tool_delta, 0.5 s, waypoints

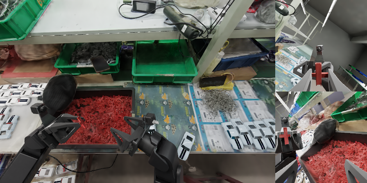R -74 395 106, -84 5 55, 48 53 69, 71. L -195 344 99, 92 -36 16, -8 -57 -82, 24. Camera 634, -3 85 52, 100 4 0

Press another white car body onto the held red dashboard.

R474588428435483485501 L503500498500500500487
